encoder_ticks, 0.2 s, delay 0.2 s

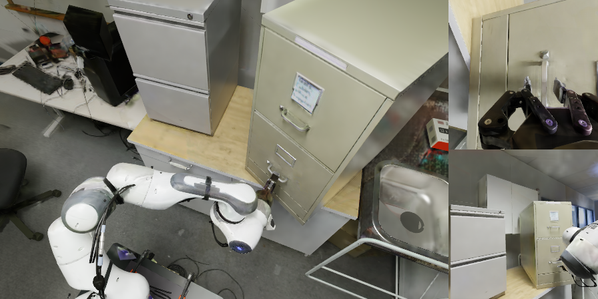R joints -131 -43 88 -129 130 116 -14, 628 -309 218, 95 -3 -32, 31 -14 94, 38. Camera 98 -350 1105, 52 25 -81, 43 -90 -1
558,1561,3048,577,3532,3368,1891,38

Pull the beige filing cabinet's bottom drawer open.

554,1557,3051,590,3536,3386,1899,38
